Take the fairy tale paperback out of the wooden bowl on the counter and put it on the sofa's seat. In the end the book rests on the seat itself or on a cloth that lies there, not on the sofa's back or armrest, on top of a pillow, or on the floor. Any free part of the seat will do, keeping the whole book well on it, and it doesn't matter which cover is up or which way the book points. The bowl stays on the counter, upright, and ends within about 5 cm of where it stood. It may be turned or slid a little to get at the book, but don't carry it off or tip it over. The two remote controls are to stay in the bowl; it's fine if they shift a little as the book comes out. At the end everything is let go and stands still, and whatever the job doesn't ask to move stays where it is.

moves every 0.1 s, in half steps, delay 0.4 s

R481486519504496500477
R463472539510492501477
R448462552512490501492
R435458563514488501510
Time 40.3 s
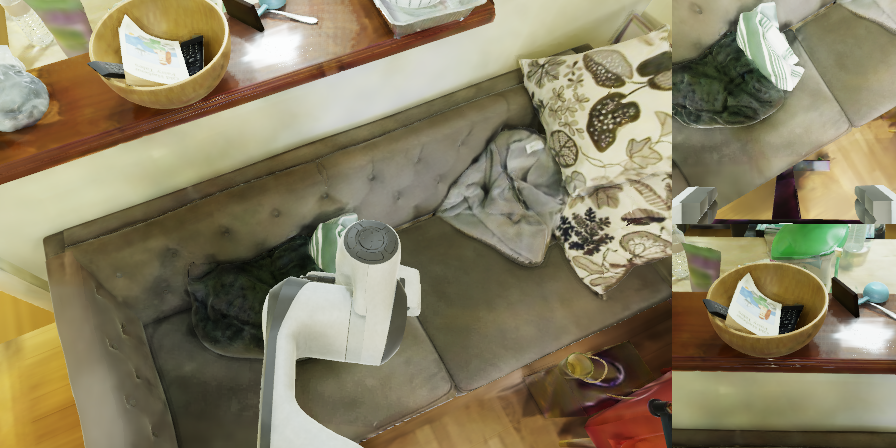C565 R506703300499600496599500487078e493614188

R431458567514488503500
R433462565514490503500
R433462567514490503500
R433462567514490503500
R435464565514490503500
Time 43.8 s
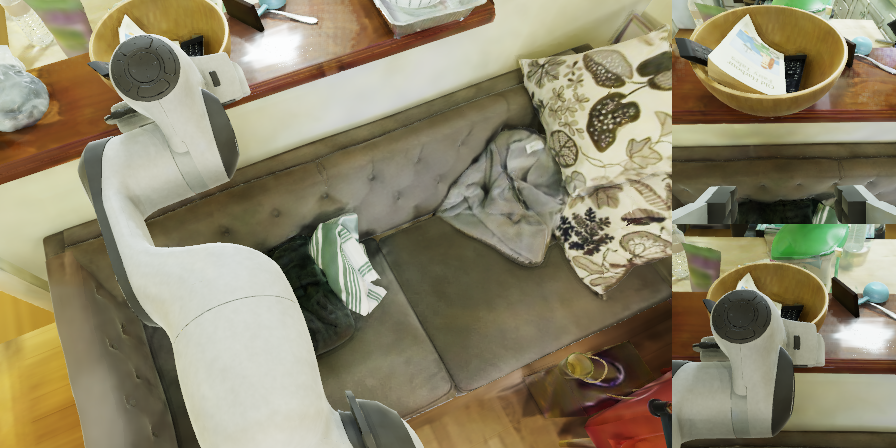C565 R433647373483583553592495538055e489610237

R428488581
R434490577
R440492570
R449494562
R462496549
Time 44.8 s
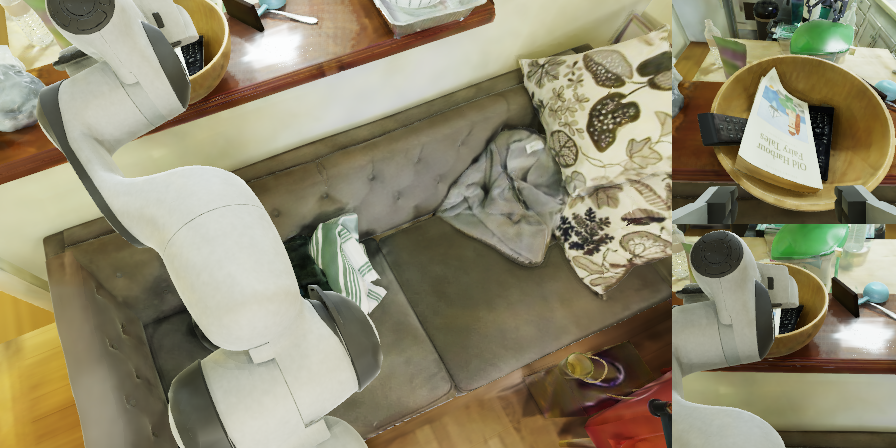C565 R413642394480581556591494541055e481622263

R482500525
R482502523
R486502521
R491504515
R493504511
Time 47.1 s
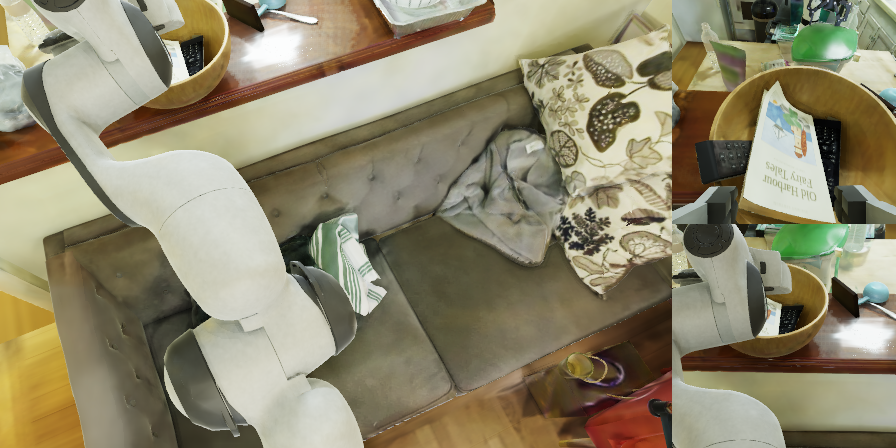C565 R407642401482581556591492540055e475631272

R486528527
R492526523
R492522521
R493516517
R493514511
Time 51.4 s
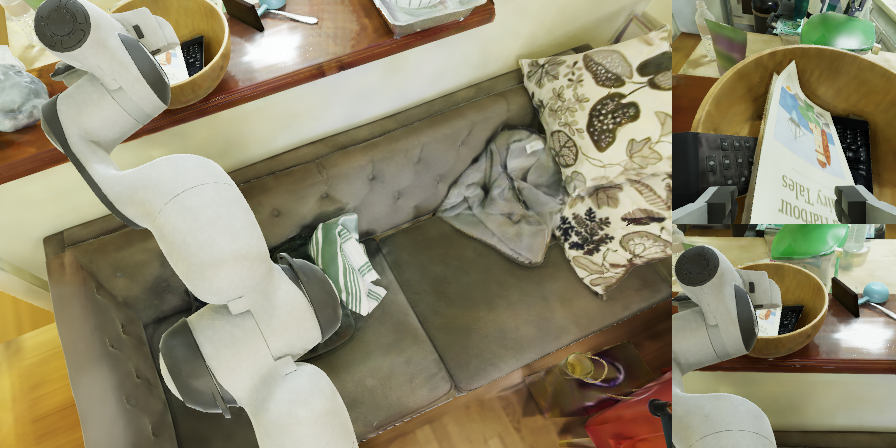C565 R401658405485580558590487541055e472636276

R515488509
R517486509
R517484509
R521484512
R521484512
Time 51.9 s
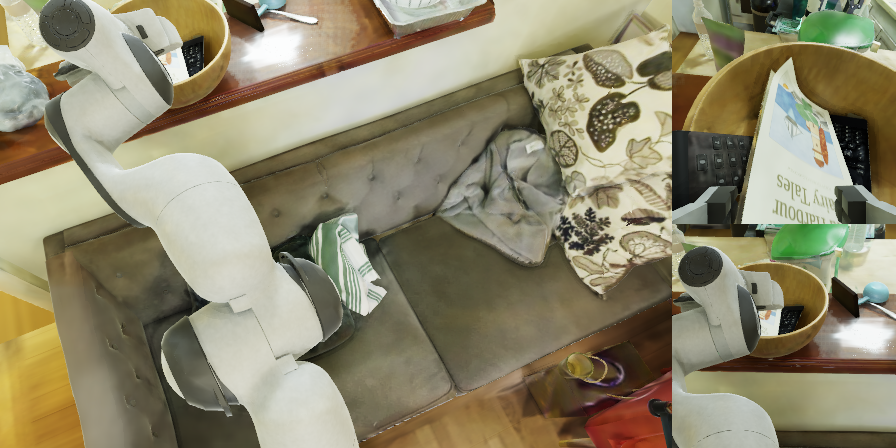C565 R402659406485580558590487541055e472636276

R523484512
R523484512
R525486514504498500500
R527486514508496503500
R529488516512494505500
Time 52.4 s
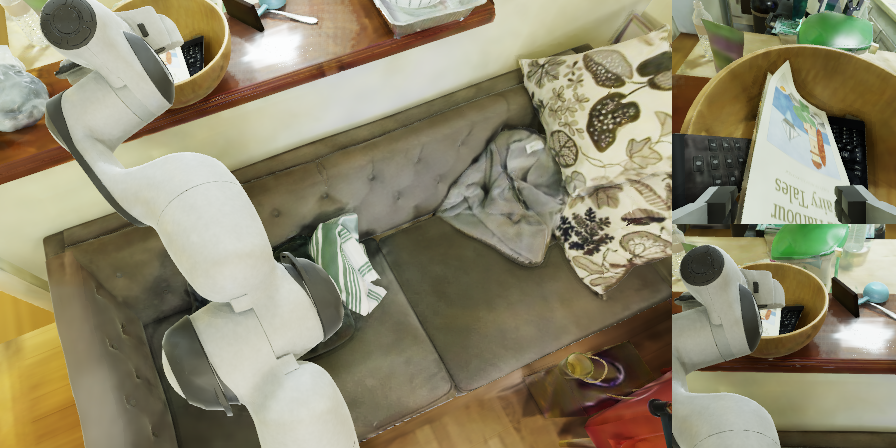C565 R402658406485580558590487541055e472636277

R531492514513492507500
R531494508516490501494
R530492502518488495494
R528486496521486490491
R527482492525486484500
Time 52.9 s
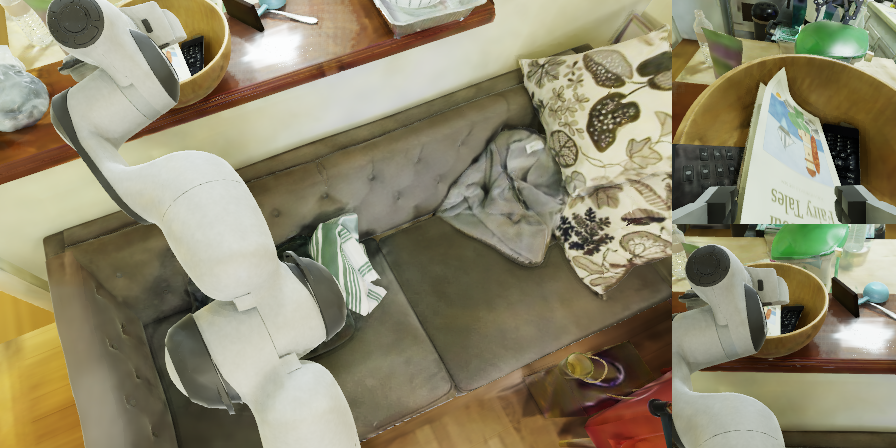C565 R404656409482577561590487542055e474636277

R527480490526484480487
R527480490528484480500
R529482490528484480488
R529484490528484480500
R531486488522488480490
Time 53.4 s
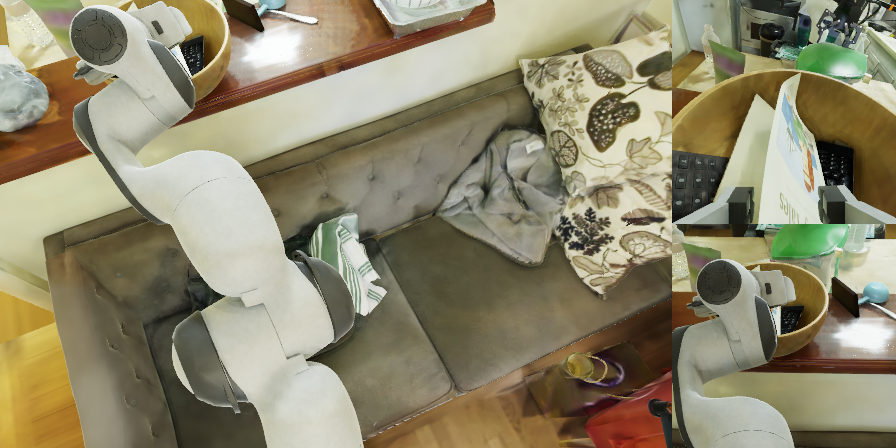C565 R405656412479570569585479548037e476634276

R531488488516492481500
R529486486509496485490
R525484488507498490494
R523486488505500492485
R523488488504500494493
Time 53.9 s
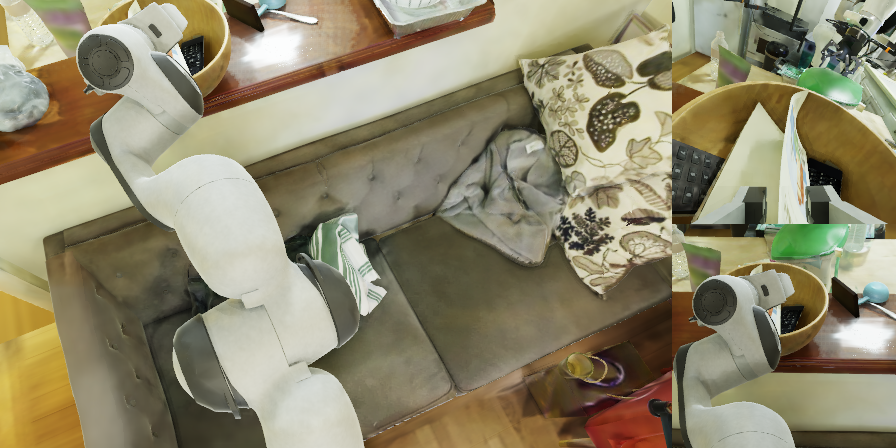C565 R406655412478562575578464551017e477633275

R523488488504500494500
R519490487
R515492487
R513492489
R511494489
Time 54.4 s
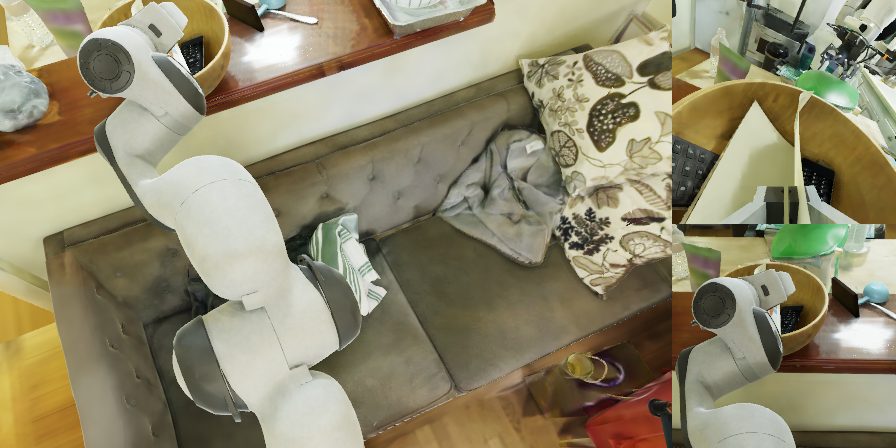C565 R407655412479561576577461552002e477632274

R507494490
R506494494
R504494498
R504494500
R502496502
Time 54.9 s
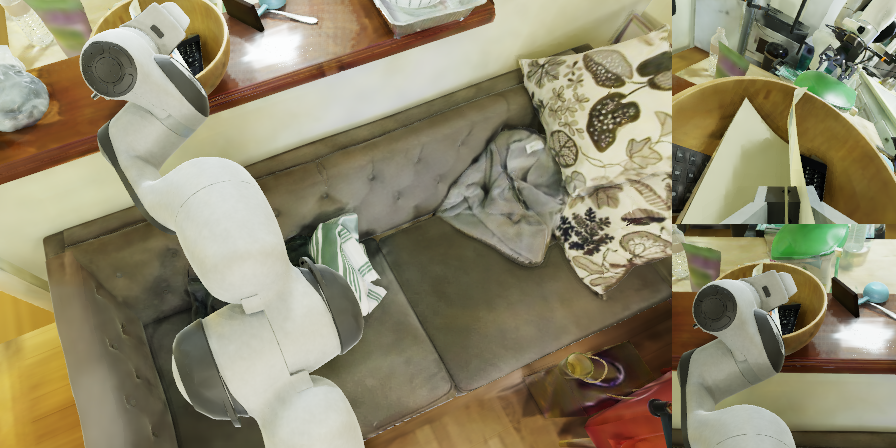C565 R408654411480561577576460551001e478630273

hold
hold
hold
R496496502498498496498
R496494500495498492498
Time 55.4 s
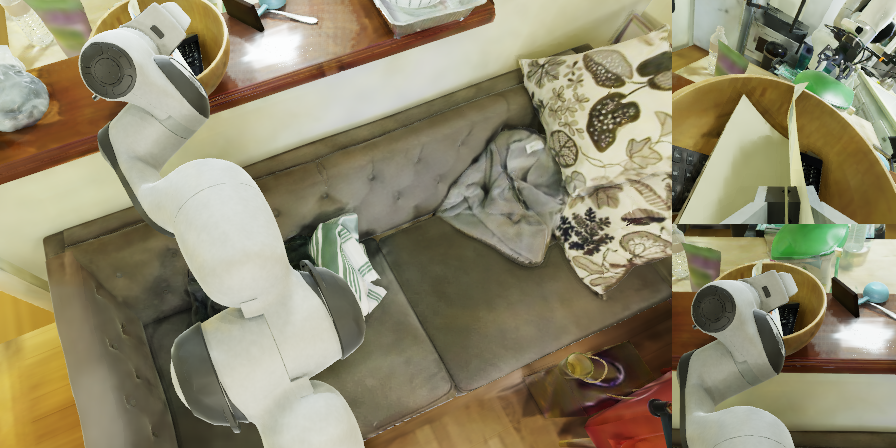C565 R409654410481561577576459551001e478629272

R492488499491496485498
R488484499488494479498
R484480499486492477498
R480480500486490477498
R474484502484490479498
R472490504484490479498
R469496506483490481498
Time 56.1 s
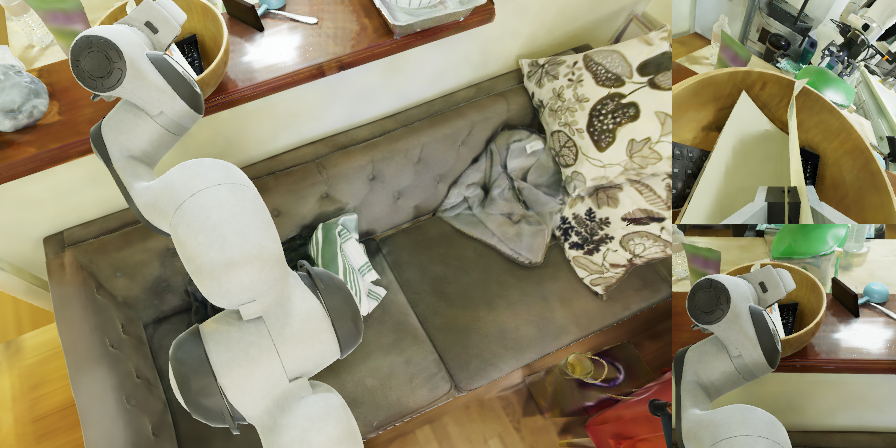C565 R409652409486565575570454554001e477629272

R469498508483490483498
R473500508485492487498
R473500508487492489498
R475500508490492493498
R477502508492494497498
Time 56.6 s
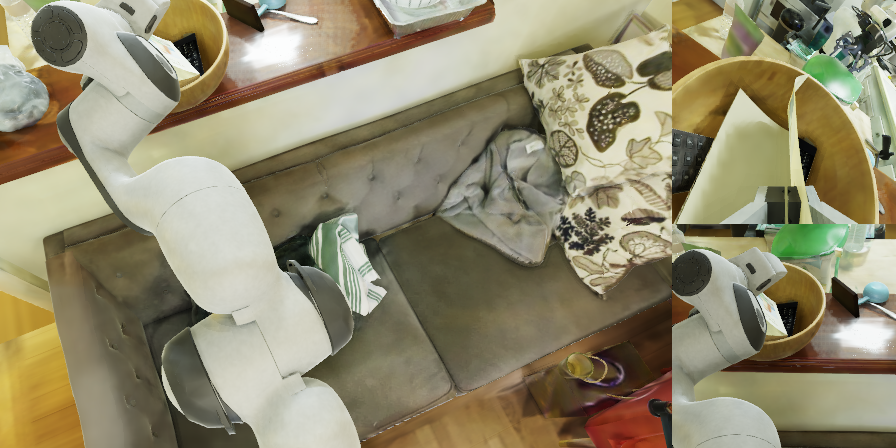C565 R408649406494572569560447561001e474631272

R481504509494496500514
R483504507494496502510
R483506507494496502509
R483508509494498504500
R485510511496498504500
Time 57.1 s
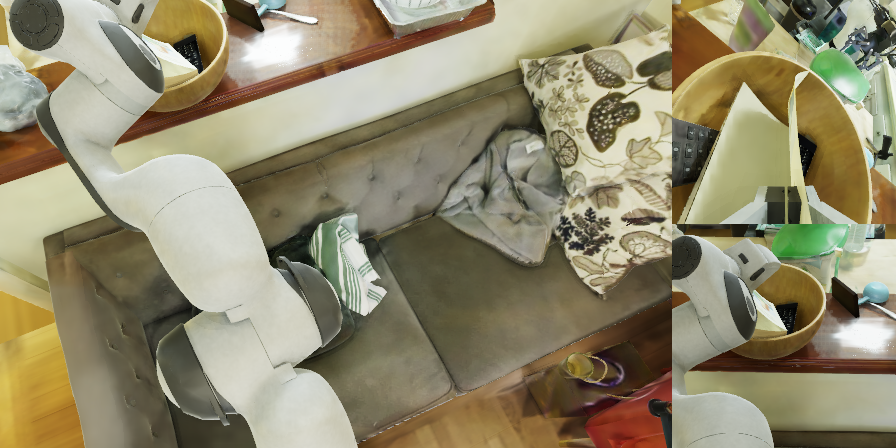C565 R406648406497575566555446564002e472634274

R491506513
R495498512
R500492506
R502484496
R503482488
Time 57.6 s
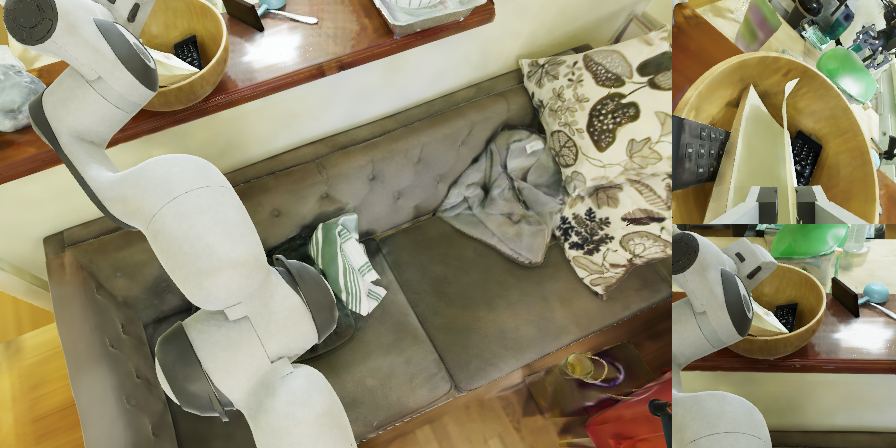C565 R404650406497577563553448566009e470636276

R504472476500500500506
R505464466500500500506
R505452456498506498525
R506444448498510498522
R504440444496514496533
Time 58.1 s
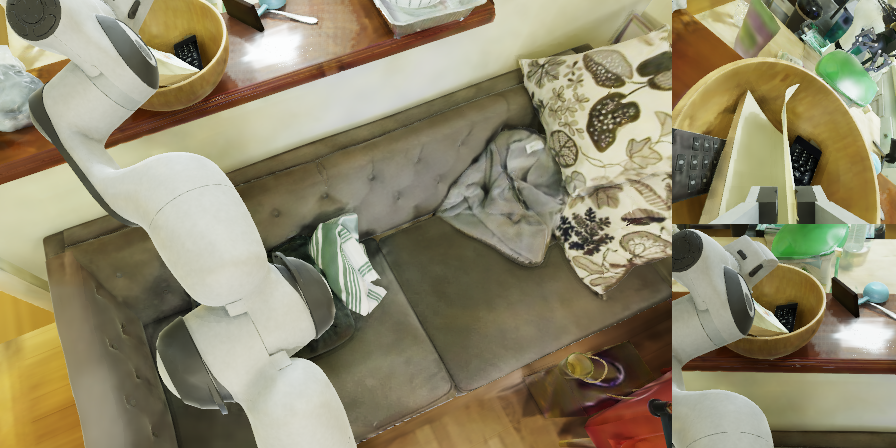C565 R404648408495577564554448566011e470637277

R502440446498518498520
R502440450498520498533
R504442454500522496519
R508458469502518496512
R509474483504514496500
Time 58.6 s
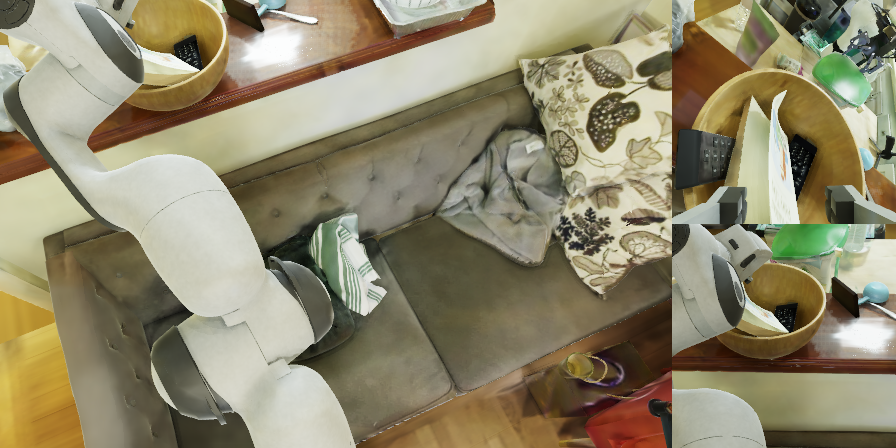C565 R403639401497578563556449566058e469635274

R512488495504512496500
R516496499504510494500
R516498501504510494500
R512498501506508494500
R508498499504506496500
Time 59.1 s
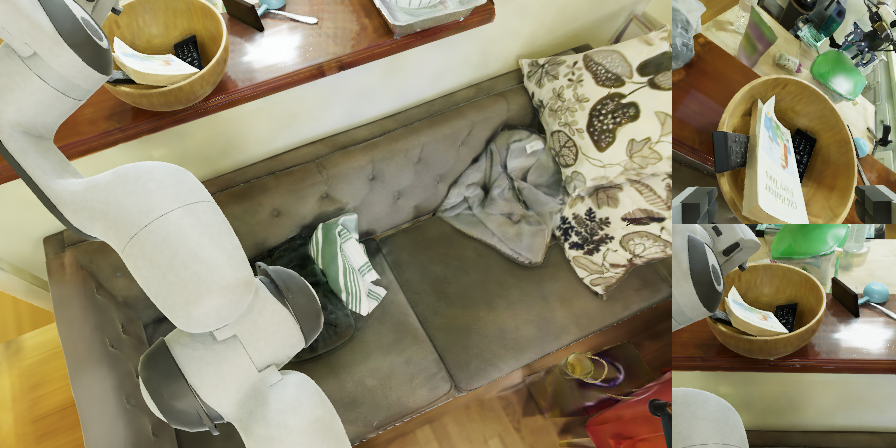C565 R401632395500579561560451564078e467634272

R504498496502504498500
R504500496
R504500496
R504500496
R502500496
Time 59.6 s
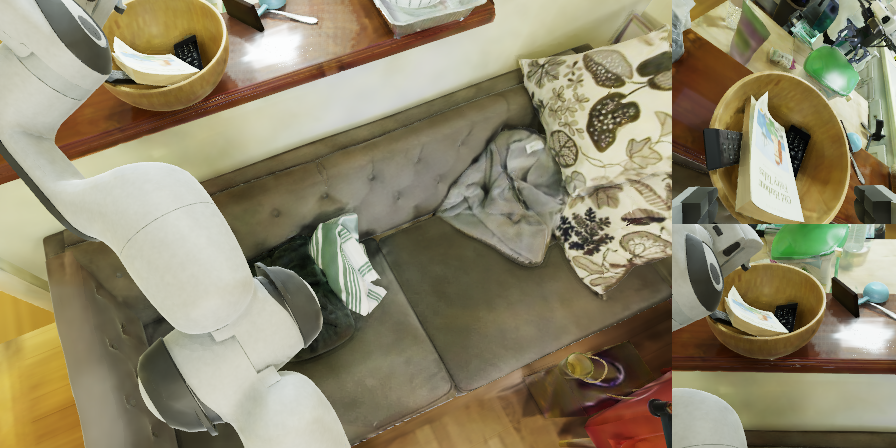C565 R403632396504578562561449561078e466634272

R502500496
hold
hold
hold
hold
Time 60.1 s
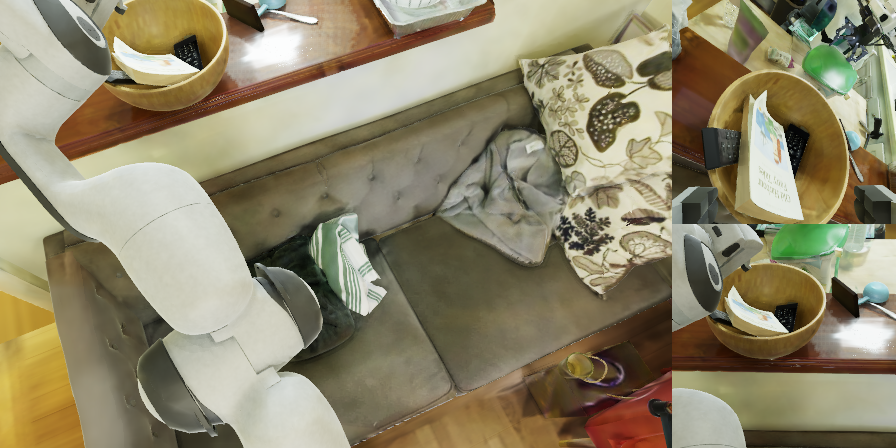C565 R403632395504578562561449560078e466634272

hold
hold
R500518504503492492492
R500538502503484482492
R500556500504476474500
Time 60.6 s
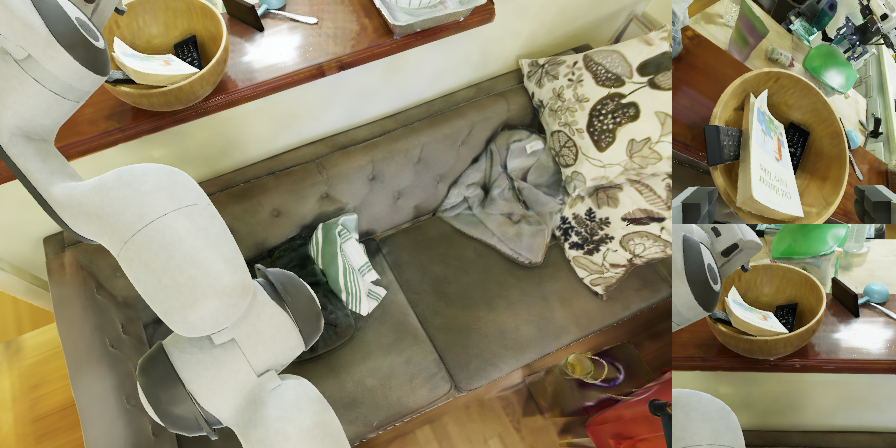C565 R403632395505578562561449560078e467633271

R502564498504472468500
R506564496504470468500
R508562495503468466500
R514558499502472470500
R518554505502476476500
R521548518503484484500
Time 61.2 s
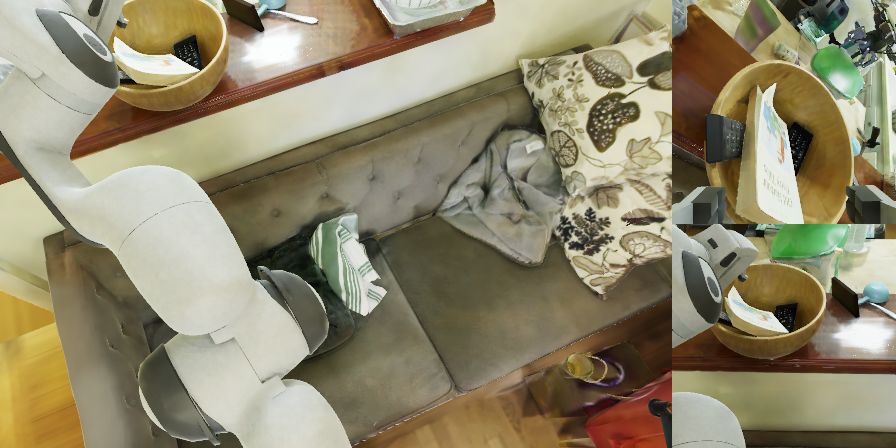C565 R402641396507576565547440565068e469631269

R524542524503490490500
R518528521503492492500
R512518521500494494495
R505510518500494496495
R500508520502494498492
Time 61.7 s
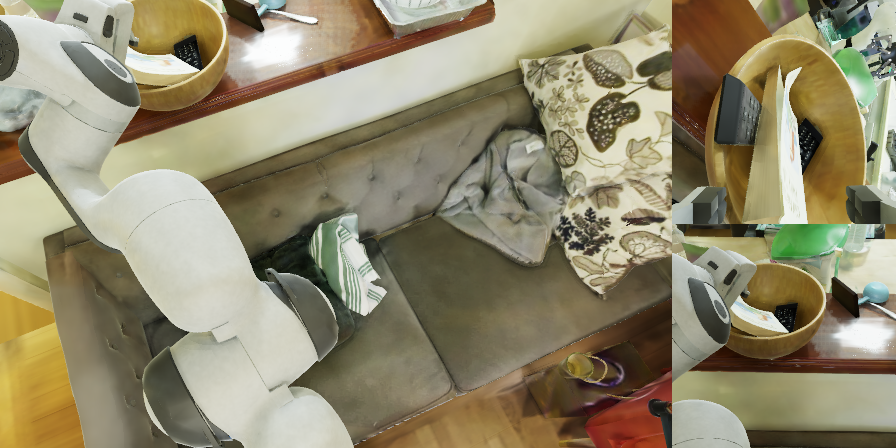C565 R405653398509574566532435569068e471629268

R500510524
R498514520502494498484
R499518516504492496484
R495520512506490496481
R494518506506488494492
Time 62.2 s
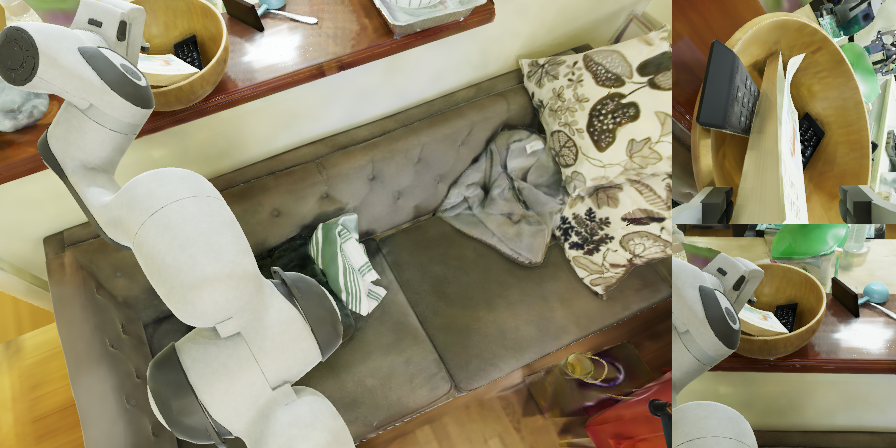C565 R407655399510574566531434569060e472629269

R496514502506490496492
R498508498506492494491
R500506496506492496483
R498508494504494496480
R498506496504496498482
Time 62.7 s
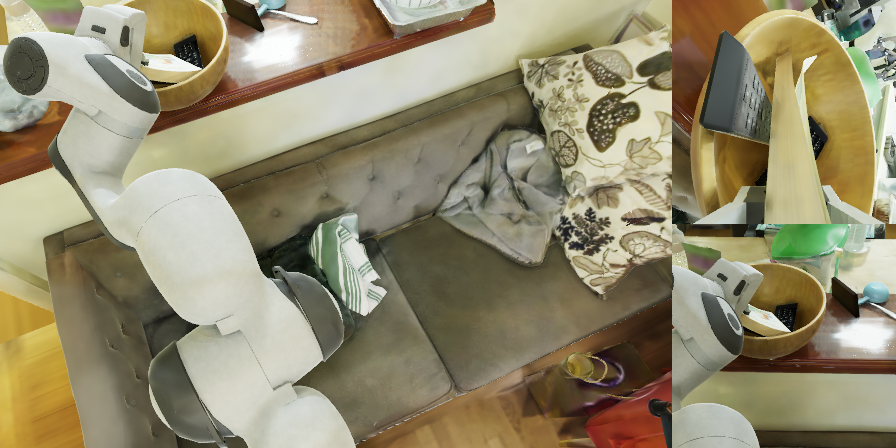C565 R407658400508573568527432569028e473629269

R498504498502498498482
R498502500500498500482
R498502500
hold
hold
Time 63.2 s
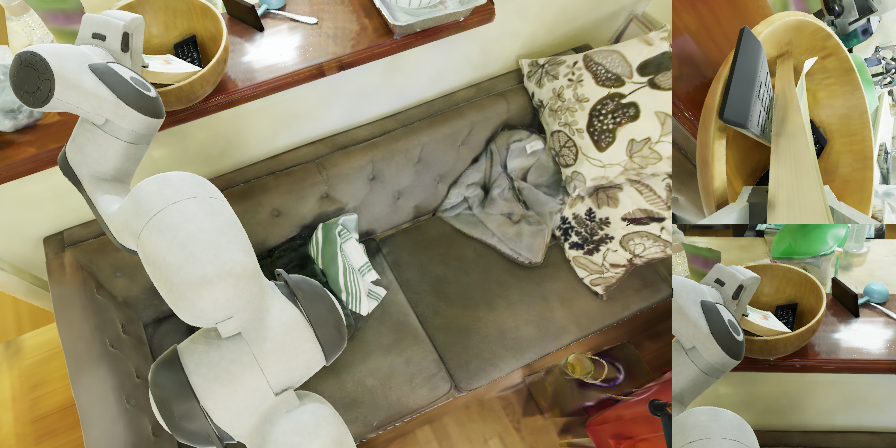C565 R407659399507571571524430568018e473627268

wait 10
R498476500
R498448502500500502490
R498420504501502508490
R498394506501504512490
R501378510503504514490
R503370512503504516490
R503372512503506516490
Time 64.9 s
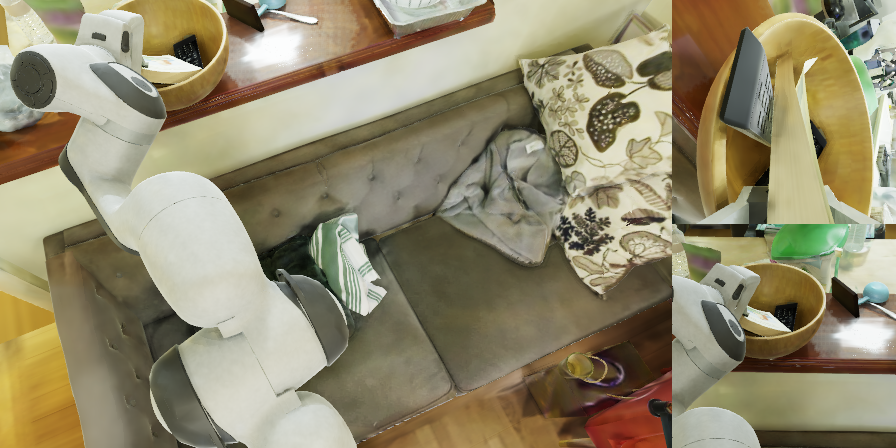C565 R406658399506571570523430568018e474627267

R503376514503506516490
R499406514501504514490
R497438514501502510490
R495466516500502506490
R495480516
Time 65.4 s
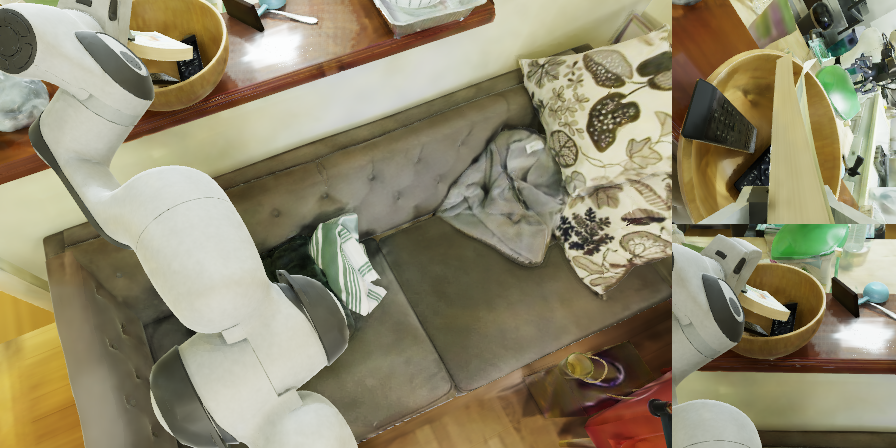C565 R407640400502570571530432566018e474627268

R495480514
R495476512
R495470508
R496466506504500504490
R498466502506500504490
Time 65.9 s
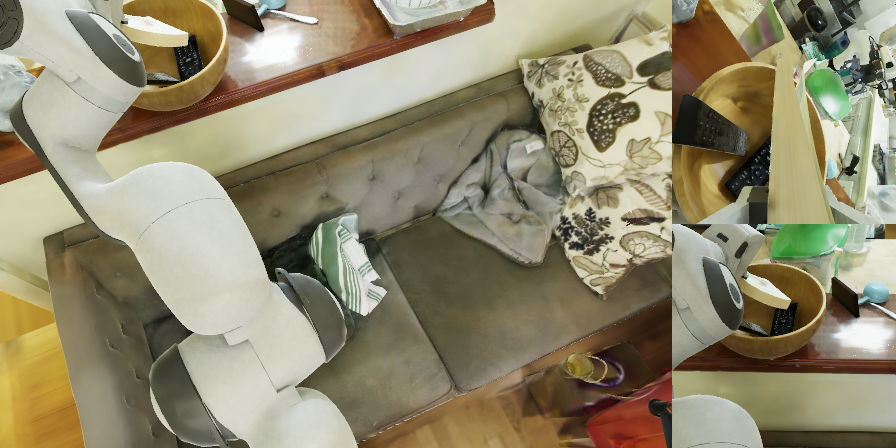C565 R407636400501571571532433567018e473628269

R498472498
R500484498
R502494498
hold
R504504498
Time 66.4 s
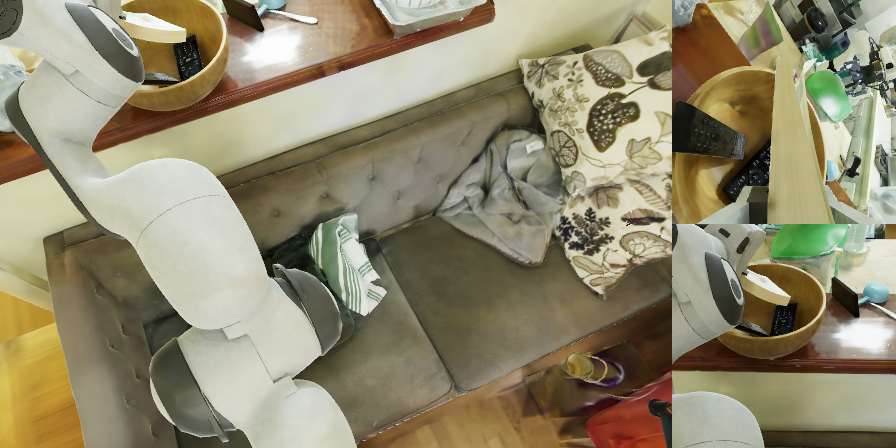C565 R406632402499570571533433566018e472630270

R504504498
R531502486500506498490
R556500472498510496490
R579496460498514496490
R597492445498518496490
R605490438500520496490
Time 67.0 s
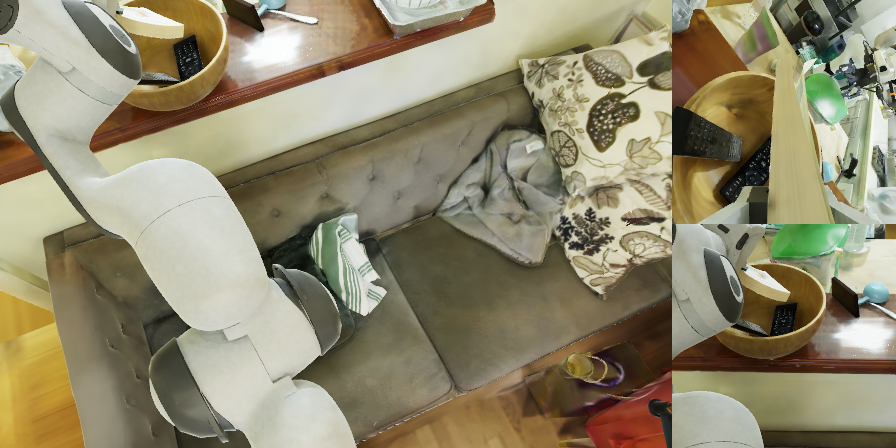C565 R407631402499570572534433566018e473629269

R606492432500520496490
R604496430500520496490
R602500430500518496490
R600502432500518496490
R602502432502518496490
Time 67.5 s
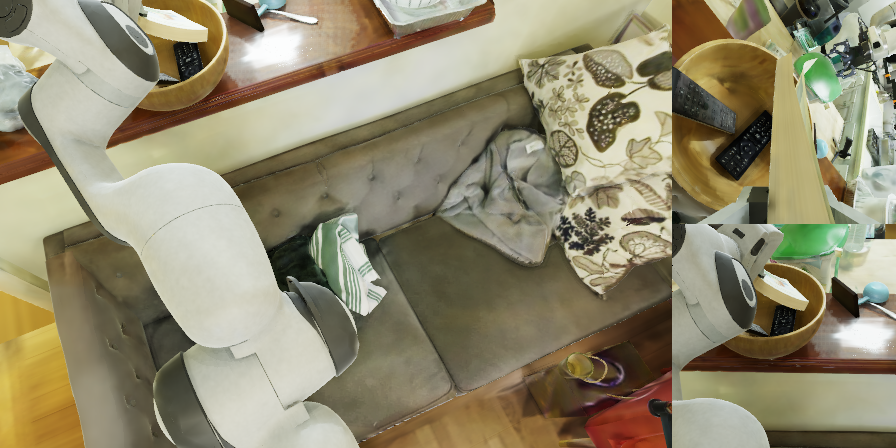C565 R421630397508570570537432563018e477623262

R602502432502518496490
R600500432502518494490
R598500431502518494490
R598500431504518494490
R595500433504518494490
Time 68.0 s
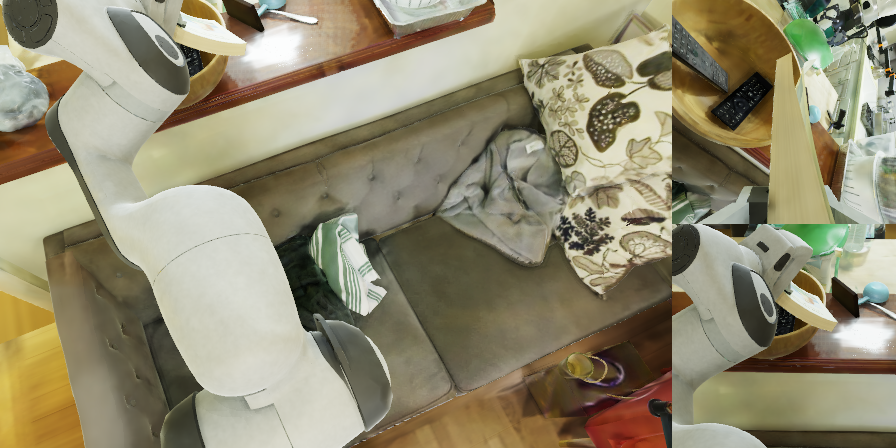C565 R438628389518571568542432560018e484615251

R597502433505520492490
R597502433503520492490
R597502433503520490490
R597510435503520490490
R597516437505520490490
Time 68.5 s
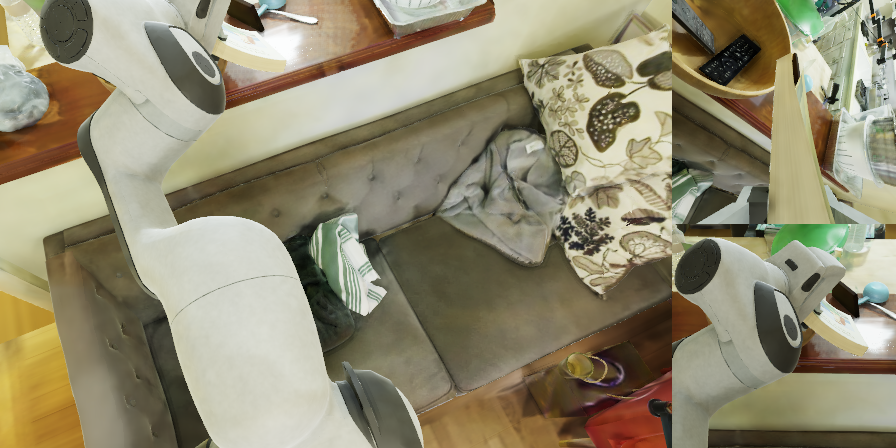C565 R455627381526571565547432556018e489611240

R595522441505520490490
R593534445503518490490
R588544449503518492490
R584550452505518492490
R580556456505516492490
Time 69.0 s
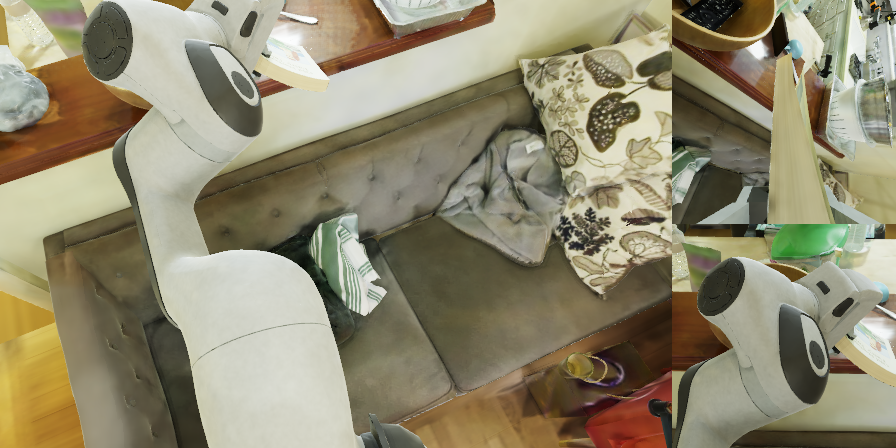C565 R472628373535571561551431551018e493609230

R575560460507514492490
R573562464507514492490
R571564465507514492490
R571566465507512492490
R569566467506512494490
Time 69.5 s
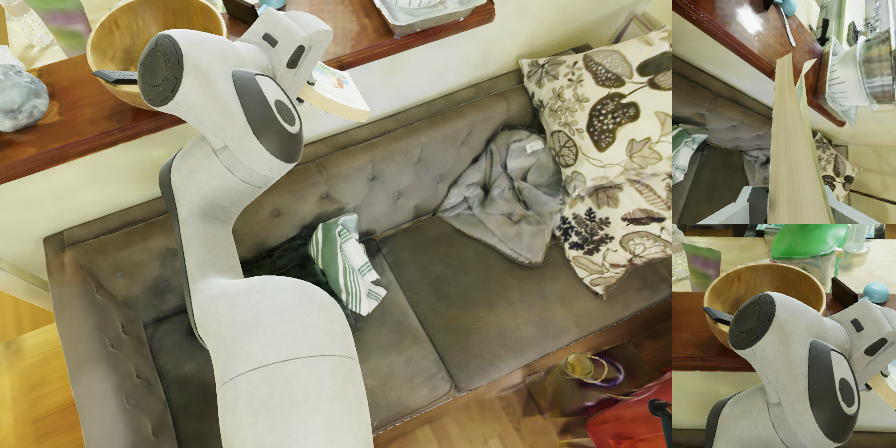C565 R488637367544572554555431546018e495608224

R569566467506512494490
R569564467506512494490
R569562467507512492490
R567562467507512492490
R567562467507512492490
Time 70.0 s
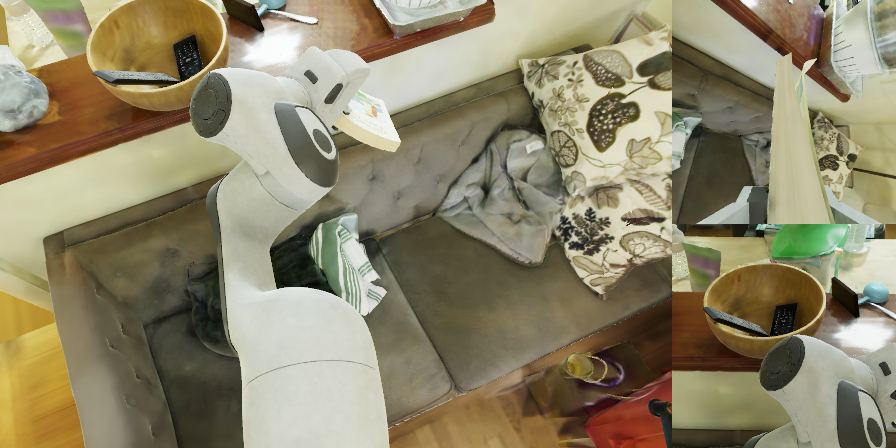C565 R501650364550571549559430541018e496608221

R565562469504512494490
R567562469504510494490
R566564471504510494490
R566564473504510494490
R566566475504512494490
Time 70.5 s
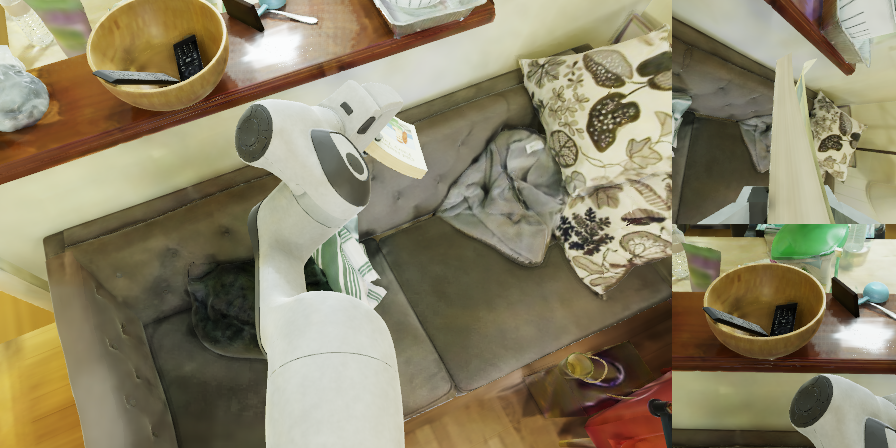C565 R515662360556571543561430536018e497608221

R566568479504512494490
R564568481504510494490
R564570483504510494490
R566570483504510494490
R564570483504510494490
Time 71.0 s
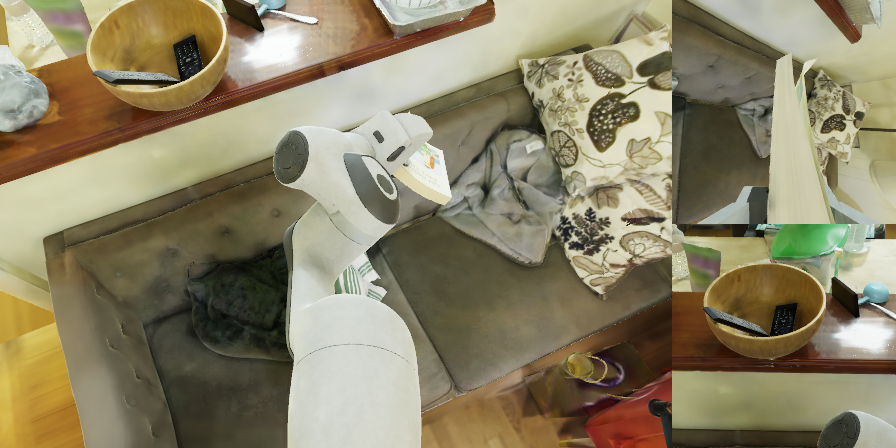C565 R528674355561570537563429531018e498608222

R566570483502510496490
R564570481502512496490
R564568483502510496490
R562570483502510494490
R561572485502510494490
